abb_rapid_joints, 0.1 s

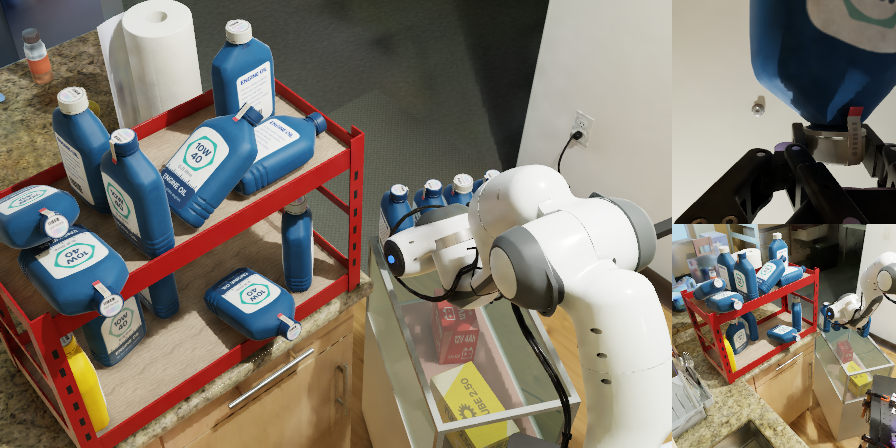R joints -49 38 0 -106 -93 113 140, 274 -647 83, -52 -81 -28, 84 -54 -2, 42. Camera 198 617 1315, 24 -65 -72, -94 -35 0
MoveAbsJ [-49.4,37.6,0.2,-106.4,-93.0,113.0,139.8], vmax, fine, tool0;
g_MoveTo 42.0;

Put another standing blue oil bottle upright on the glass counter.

MoveAbsJ [-49.5,39.3,0.1,-105.1,-93.7,113.7,141.3], vmax, fine, tool0;
g_MoveTo 1.7;
